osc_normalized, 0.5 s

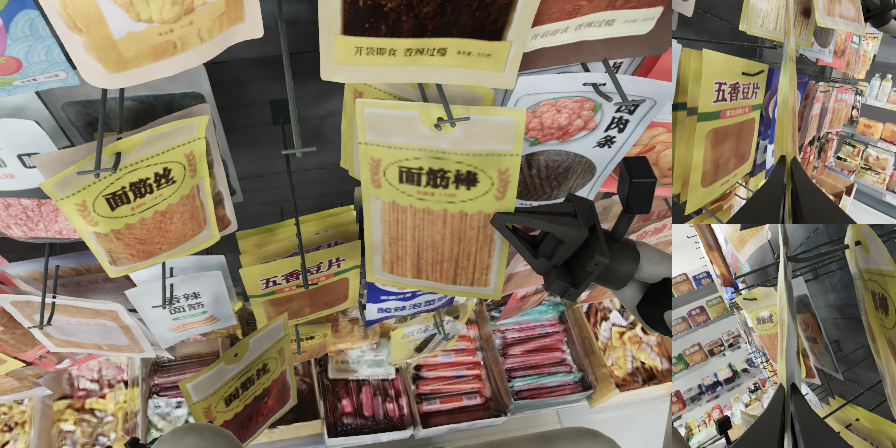R 276 -134 1171, 44 87 22, 86 -33 -39, 3. L 186 227 895, 53 -81 25, -85 -49 20, 2. Camera 19 85 1689, 48 -9 -87, -18 -98 0

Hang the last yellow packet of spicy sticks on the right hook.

[0.061, 0.009, -0.030, 0.001, -0.005, 0.000, 1.00, 0.000, 0.000, 0.000, 0.000, 0.000, 0.000, 1.00]
